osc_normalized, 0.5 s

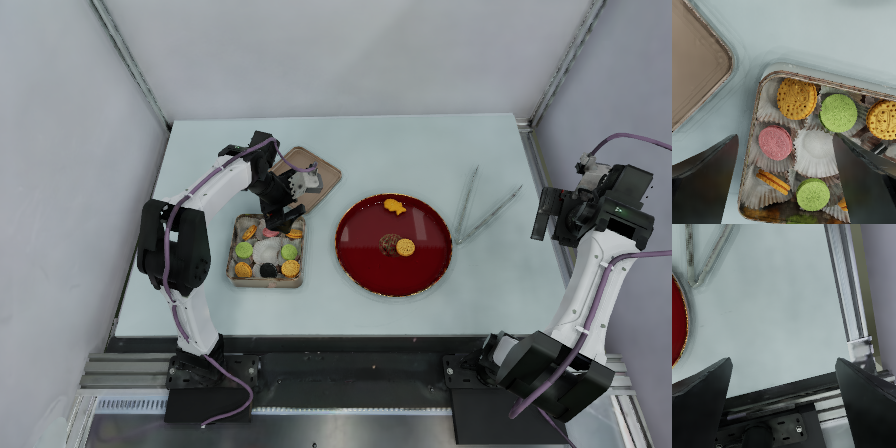R 225 -425 229, 55 -15 -82, -26 -97 0, 85. L 360 158 99, 7 -44 -90, -98 -22 3, 77. Camera -175 0 967, 51 3 -86, 1 -100 -3

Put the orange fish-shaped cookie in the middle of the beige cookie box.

[0.000, 0.000, 0.000, 0.000, 0.000, 0.000, -1.00, 0.114, -0.438, -0.040, -0.101, -0.047, 0.504, -0.81]
